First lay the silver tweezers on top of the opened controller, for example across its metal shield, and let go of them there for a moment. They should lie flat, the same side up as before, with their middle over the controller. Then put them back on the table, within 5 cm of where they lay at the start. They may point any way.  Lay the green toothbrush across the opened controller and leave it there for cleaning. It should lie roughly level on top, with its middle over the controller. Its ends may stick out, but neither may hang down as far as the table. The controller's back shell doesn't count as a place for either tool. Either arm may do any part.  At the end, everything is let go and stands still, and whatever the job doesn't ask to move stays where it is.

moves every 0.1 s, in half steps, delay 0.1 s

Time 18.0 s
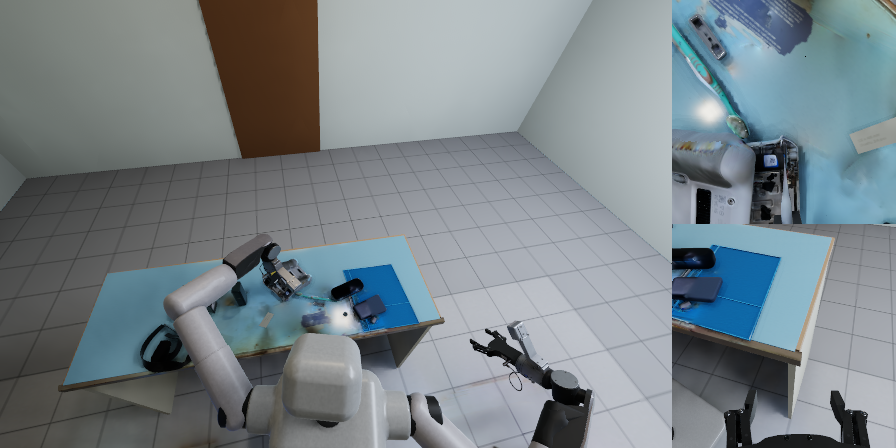C549 R636749335460559571588503547071e612716226 L444772394499600498434498425009e406680329

L553480412502518498492
L555506396500522498492
L553508396500522498492
L553510396500522498492
L553510398500522500492
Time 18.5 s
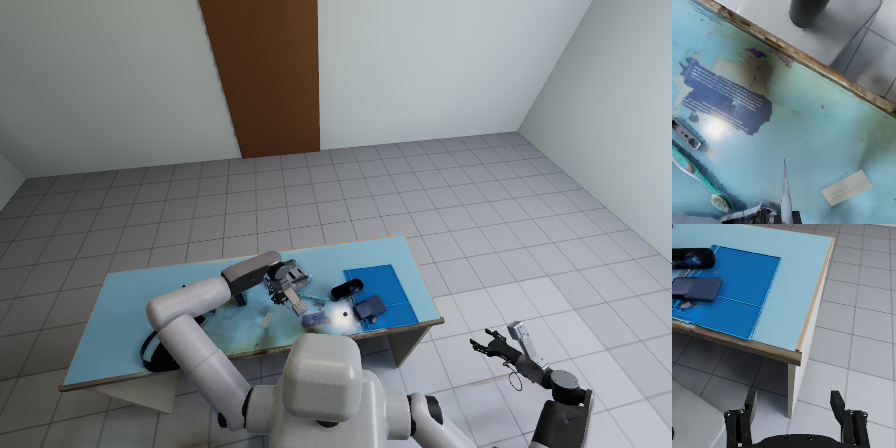C549 R636749335460559571588503547071e612716226 L457769371500600499423499436009e400675321

L551524402500520500492
L548538407500520498492e497514506
L532556434500514500492e502528518
L521568460498506500492
L510556481
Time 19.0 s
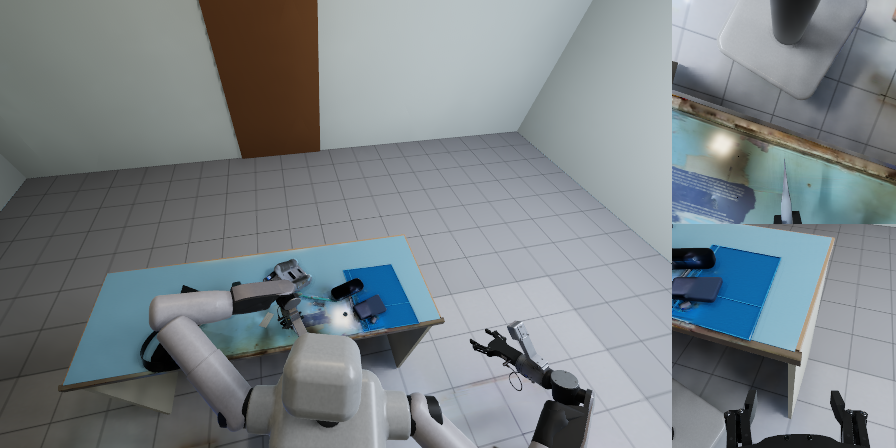C549 R636749335460559571588503547071e612716226 L467779351499600501415500448009e399677321

L501542490
L500526498
L500516500e496520503
L500508502e494520501
L502506500
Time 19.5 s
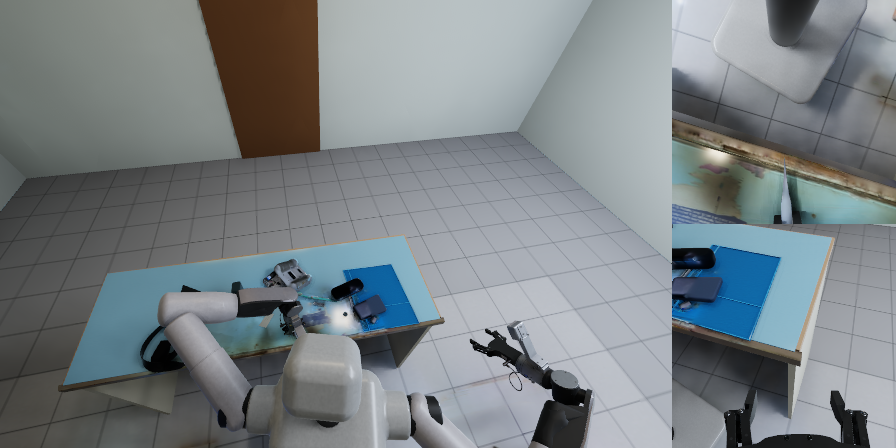C549 R636749335460559571588503547071e612716226 L467787349499600499414499449009e400682325

L502502502
L501500504
L501498504
L501498504
L504498502
L504498502
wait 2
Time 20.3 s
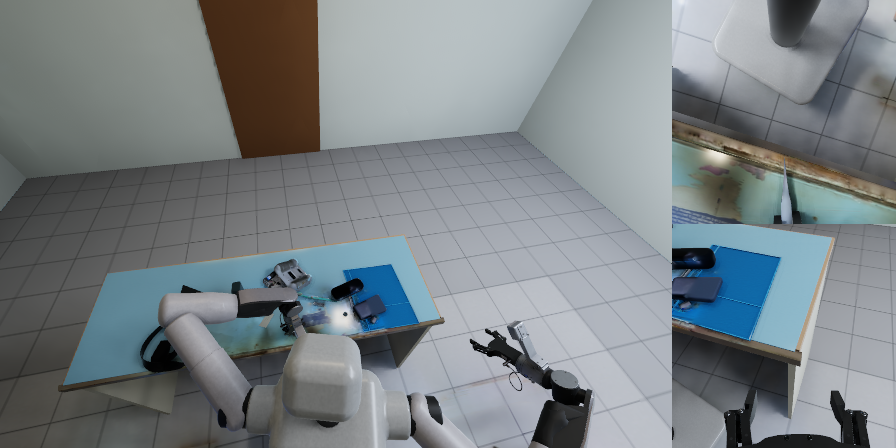C549 R636749335460559571588503547071e612716226 L468788349499600499414499448009e400683325

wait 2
L500500500500500500514
L500500500500500500506
L500498500
hold
L500474500
L500450500
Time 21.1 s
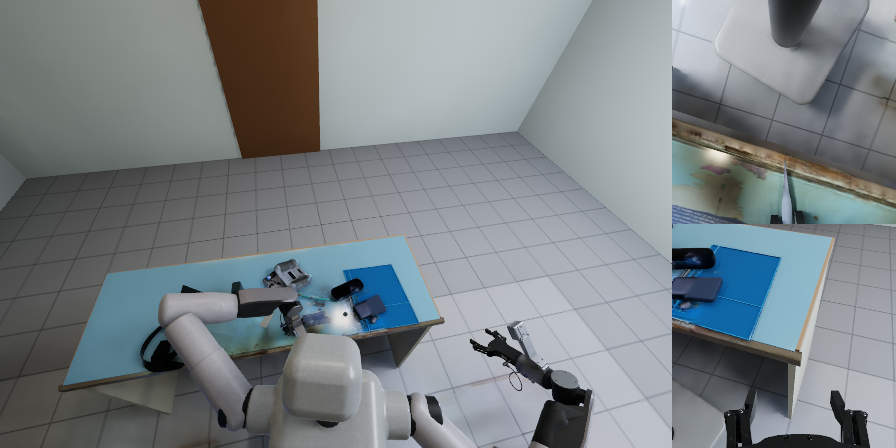C549 R636749335460559571588503547071e612716226 L467787349499600499414499448015e400682325

L514428530502492498500
L525420556502482498500
L534448579504468500513
L538482583504456500513
L537502575502452500509
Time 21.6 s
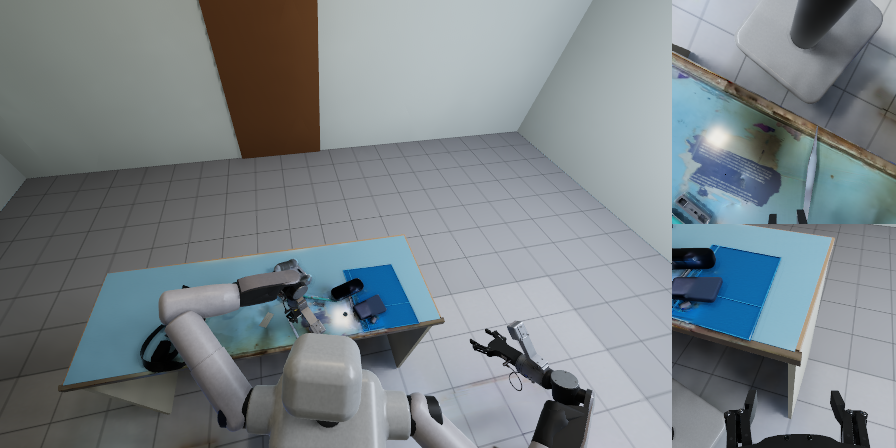C549 R636749335460559571588503547071e612716226 L473773360500600499425499433022e404678326

L536504569500452500500e556492537
L536502567500452500500e558494535
L529502572502452502500
L530504566500458500500
L531504560500464500500
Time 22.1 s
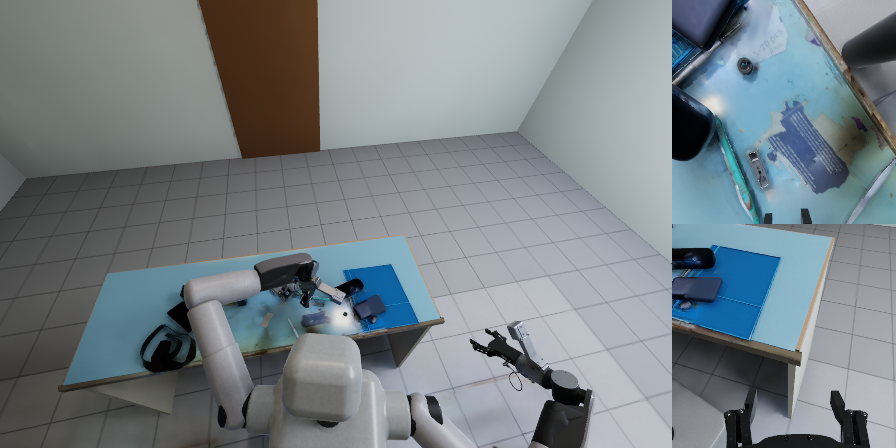C549 R636749335460559571588503547071e612716226 L481774377500600499461499408027e417678335

L526502548500472500500
L521502539500480500500
L511502522500490500500e523496507
L505502505e512492501
L498500502
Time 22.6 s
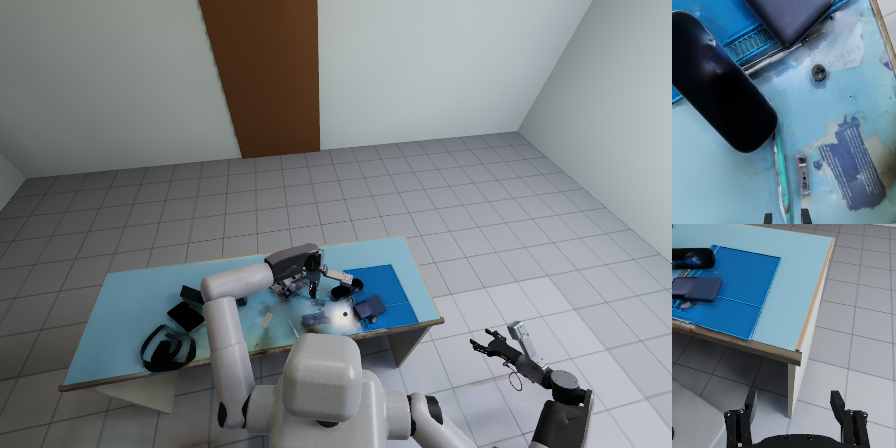C549 R636749335460559571588503547071e612716226 L486774387501600499479499402027e425681340

hold
hold
L488518500500494500500
L480538501500486500500
L480554496498488500500
L491556493498494500500
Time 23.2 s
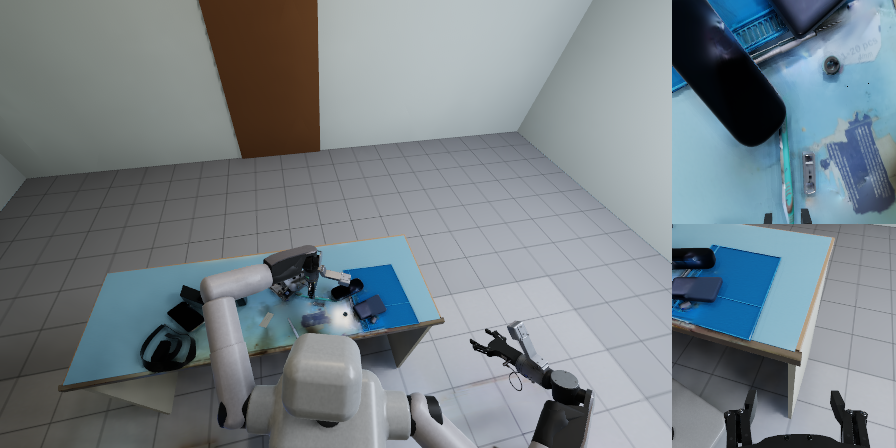C549 R636749335460559571588503547071e612716226 L484778388500600500485500401027e424682340

L497542494
L497530494
L498518498
L498514498
L500508500500500500473
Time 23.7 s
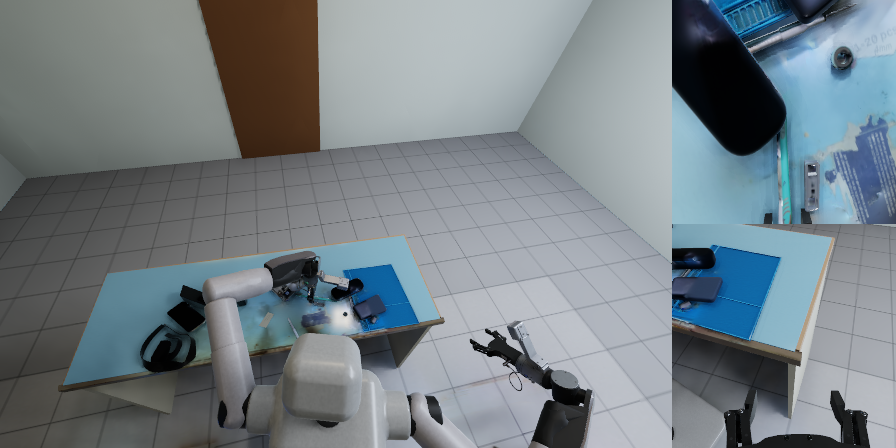C549 R636749335460559571588503547071e612716226 L483786387501600500486500401027e424687341

L500504500500500500473
L500502500500500502485
L500502500500500502489
L498502498500500500489
L498502498500500500489
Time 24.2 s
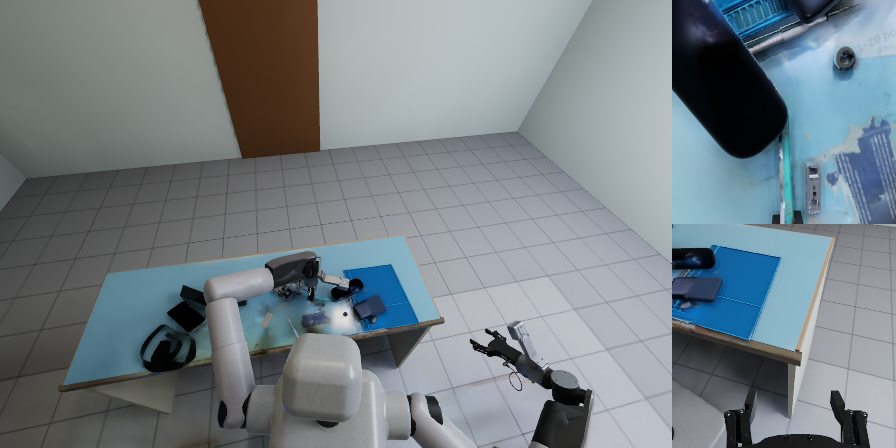C549 R636749335460559571588503547071e612716226 L483787387500600500486500401012e424687341

hold
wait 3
L501500494
L501498488
L502490482
L502484480
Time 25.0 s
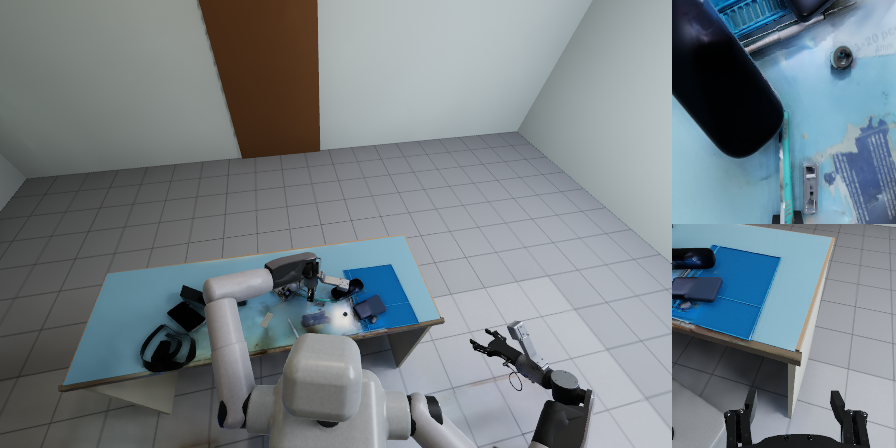C549 R636749335460559571588503547071e612716226 L483787386500600500486500401012e424687341

L503464492
L504446500
L495416509
L487396510502502498490
L456412529502516498490
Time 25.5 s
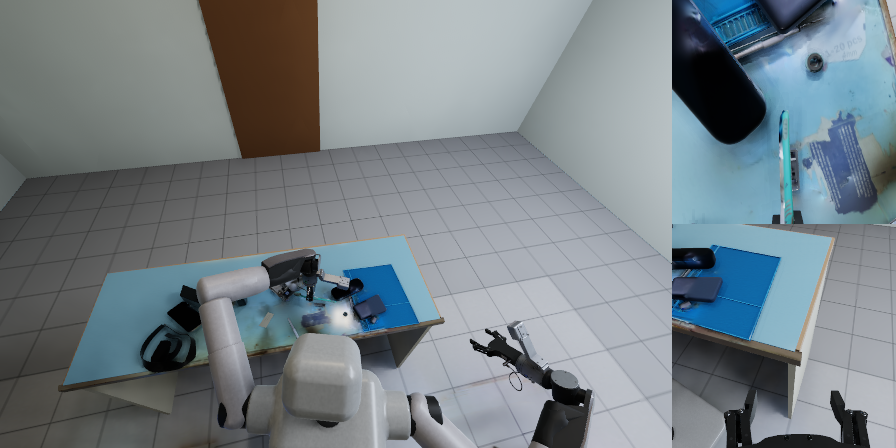C549 R636749335460559571588503547071e612716226 L482775383500600498486498401012e421681338

L427438539502530498490
L400472544502532500490
L398490544504536499490
L396502541502538498490
L396500541500538500490
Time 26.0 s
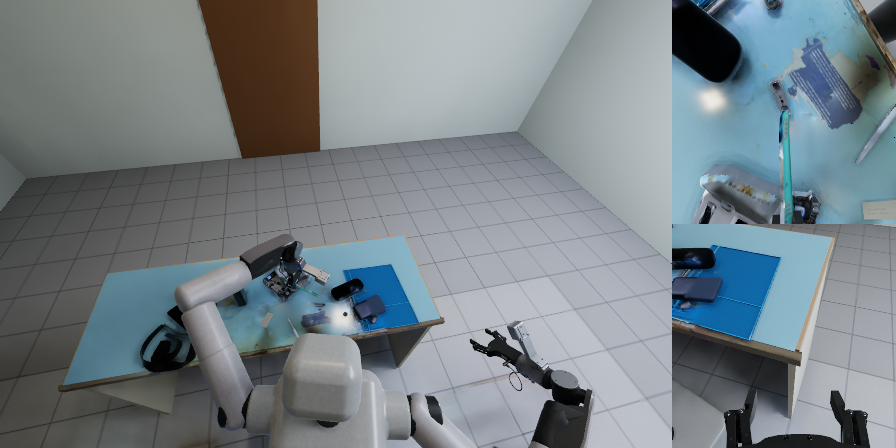C549 R636749335460559571588503547071e612716226 L463766391500600499456499410012e413676332

L409500537500530500490
L421502532500522498490
L443502523500514498490
L455502519502510500490
L477500509
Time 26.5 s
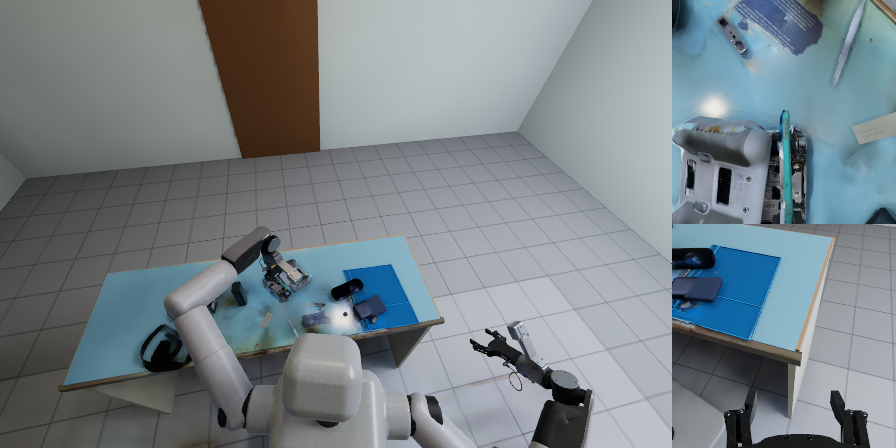C549 R636749335460559571588503547071e612716226 L444767398500600499436499423012e407679330

L491498505
L500496504e506492501
L500496504
L500494504
L501494504
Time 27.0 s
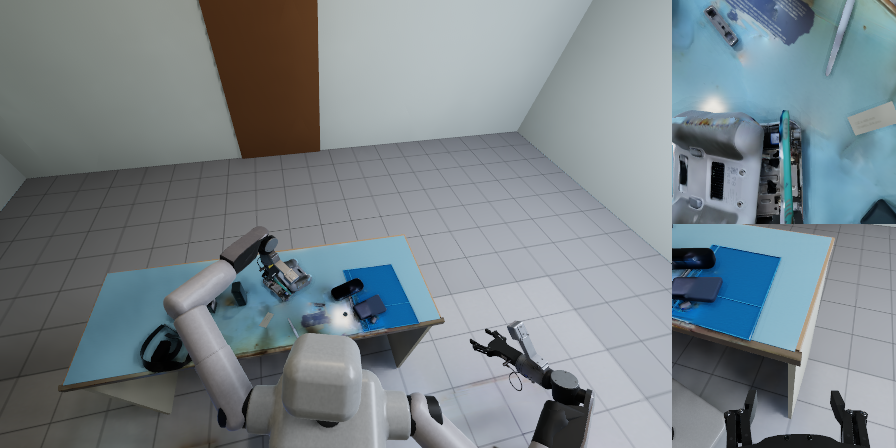C549 R636749335460559571588503547071e612716226 L441767399499600499435499424012e407678330

L501494504
L500496502
hold
hold
hold
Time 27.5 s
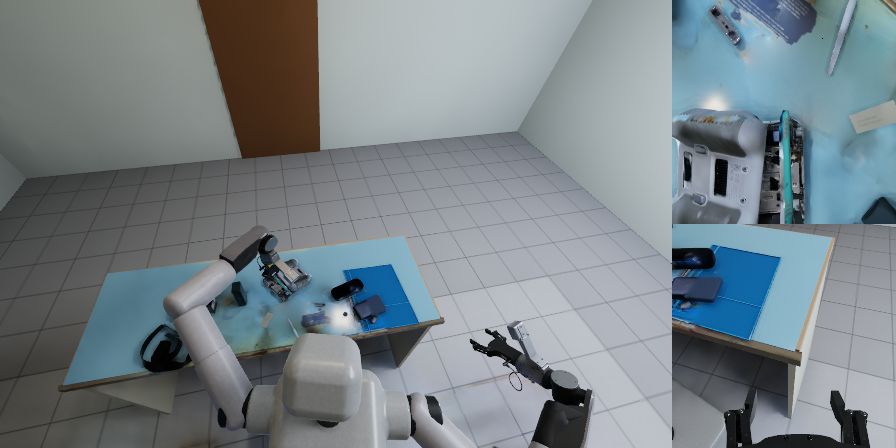C549 R636749335460559571588503547071e612716226 L441766400500600500435500424012e407679330

hold
L500524500497500496490
L500548498493500493490
L498558498495498495490
L498556498
L498540498
L498528498
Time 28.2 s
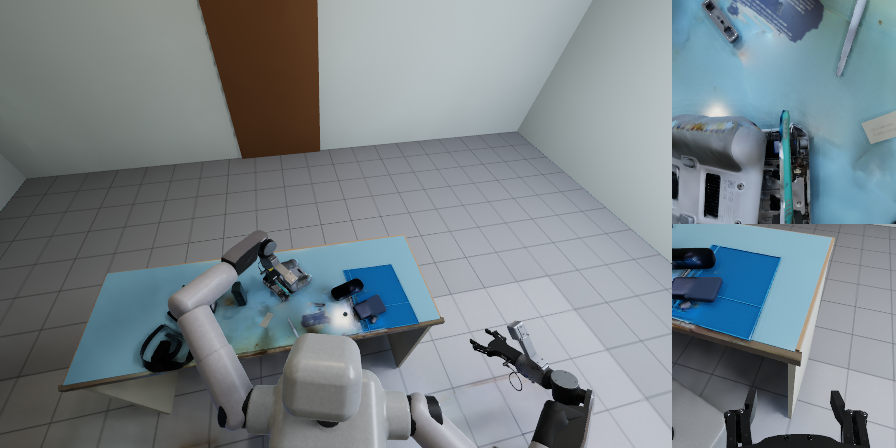C549 R636749335460559571588503547071e612716226 L442776399504600498435501424012e408683331

L498516500
L498514500
L498508500
L498506498
L498506498
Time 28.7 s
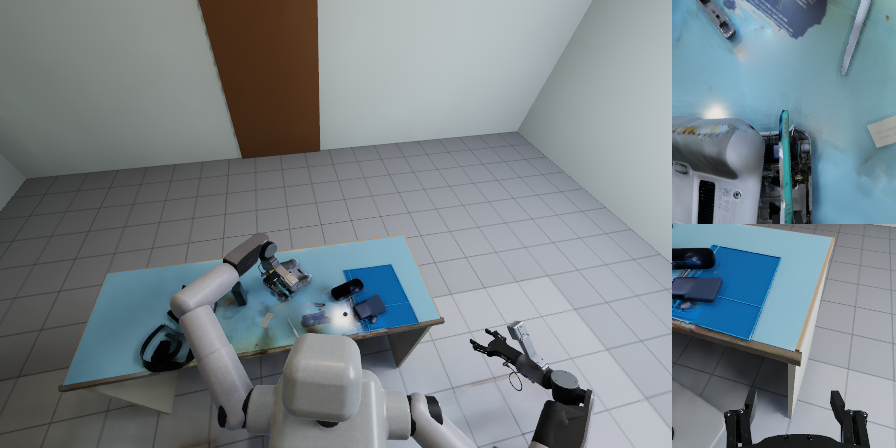C549 R636749335460559571588503547071e612716226 L442779400504600498435501424012e408684332

L498506498
L498504498
L498504498
L498504498
L498504498
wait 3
L500500500498500500514
L500500500498500500513
L500498502500500500510
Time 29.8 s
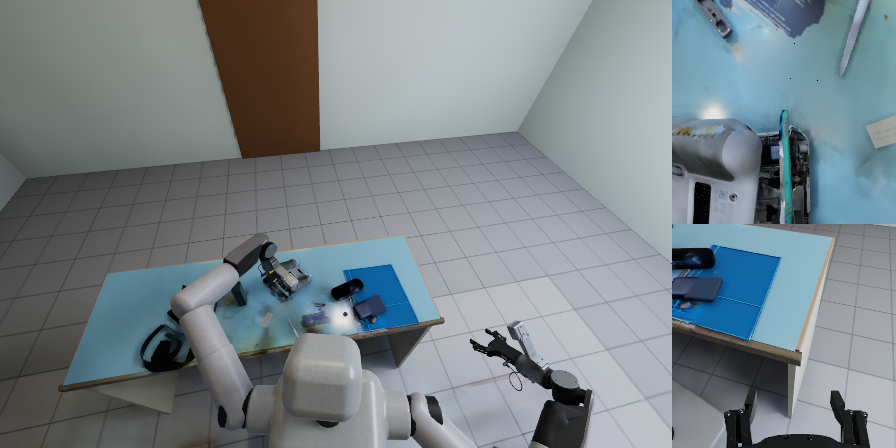C549 R636749335460559571588503547071e612716226 L442780399503600497435499424017e408684332

L502494502
L500476502
L500456502
L501424504
L503404504
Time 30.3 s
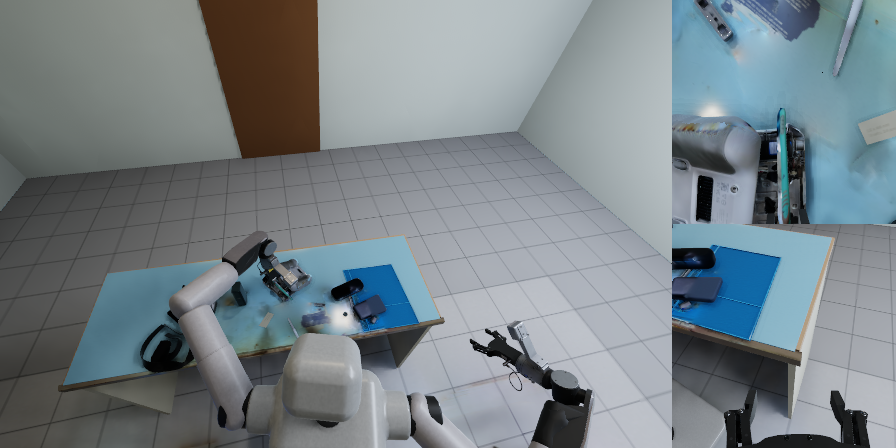C549 R636749335460559571588503547071e612716226 L441775399502600496435498424023e408682332

L505420507502500498518
L503446506502500498518
L500474504502500500512
L501486504
L500494502
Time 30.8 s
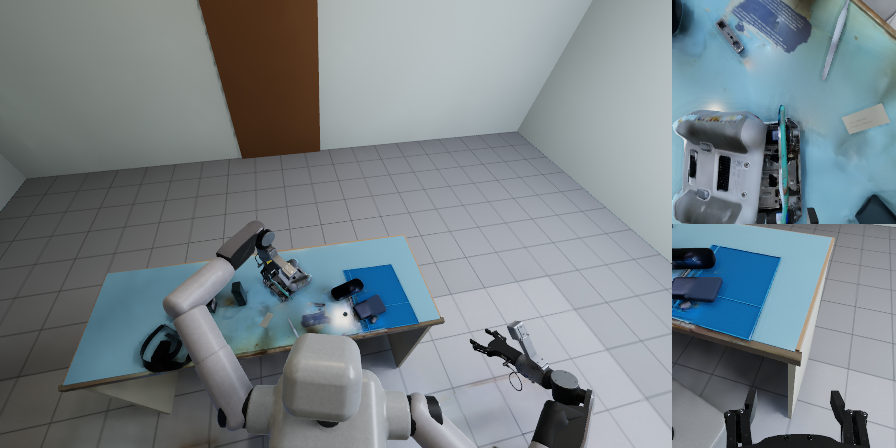C549 R636749335460559571588503547071e612716226 L442762399503600496435499424040e408677329

L500496502
L500496502
L500496502
L500496502
hold
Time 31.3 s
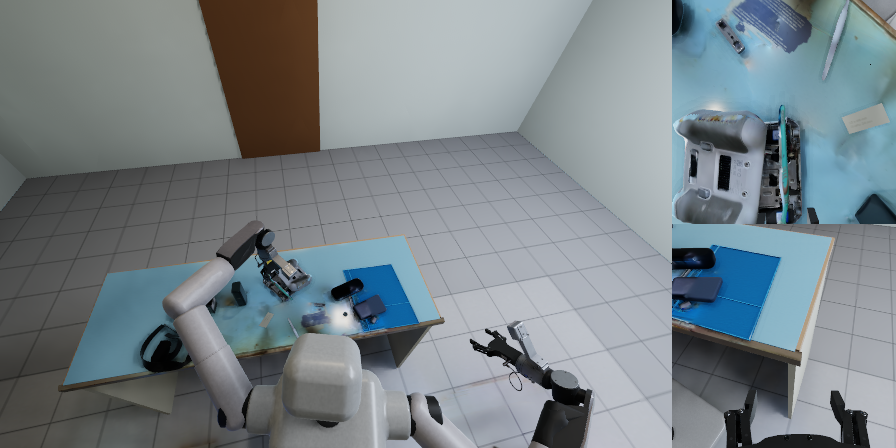C549 R636749335460559571588503547071e612716226 L442762399503600497435499424040e408677329

hold
hold
hold
hold
hold
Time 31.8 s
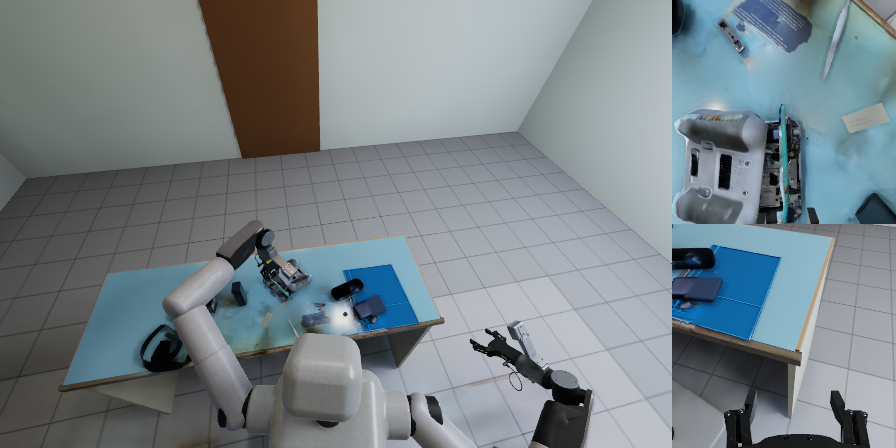C549 R636749335460559571588503547071e612716226 L442761399503600497435499424040e408677329

hold
hold
hold
hold
hold
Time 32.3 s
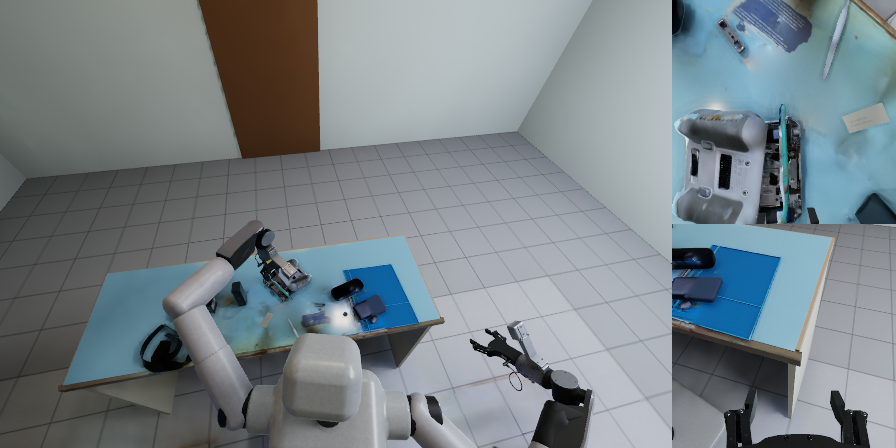C549 R636749335460559571588503547071e612716226 L442761399503600497435499424040e408677329

done
